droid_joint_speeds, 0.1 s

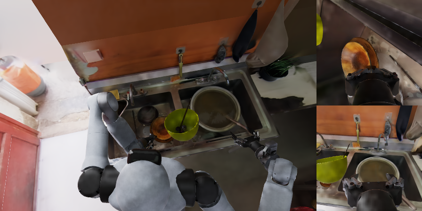R joints -131 51 109 121 50 -35 -54, 297 -462 416, 77 28 -58, 35 -94 2, 90. L joints 152 83 -51 -115 -48 33 -44, 336 -9 79, 46 -42 -78, -60 51 -62, 3. Camera -19 -43 1409, 41 2 -91, 3 -100 -1

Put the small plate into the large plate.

[0.00, 0.00, 0.00, 0.00, 0.00, 0.00, 0.00, 0.00, 0.04, 0.01, 0.02, 0.05, 0.02, -0.02, 0.00, 1.00]
